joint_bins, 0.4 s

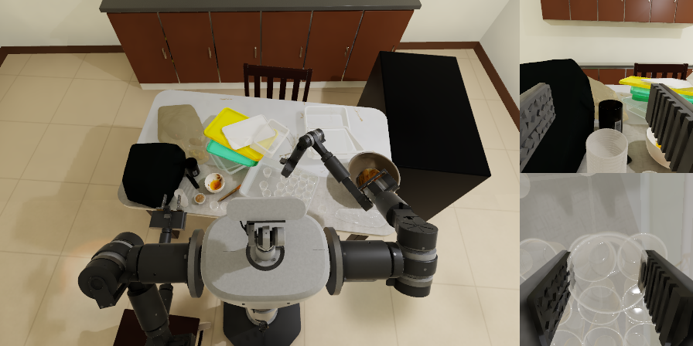R joints -48 82 49 -67 38 88 -27, 564 -133 90, 6 19 -98, 87 -49 -4, 40. L joints -44 -103 96 -117 25 -26 -10, 373 397 200, 99 -7 12, -7 -100 0, 56. Camera -179 15 1399, 49 -1 -87, -2 -100 0

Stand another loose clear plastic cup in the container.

135 184 111 165 93 112 171 121 128 128 128 128 128 128 128 179
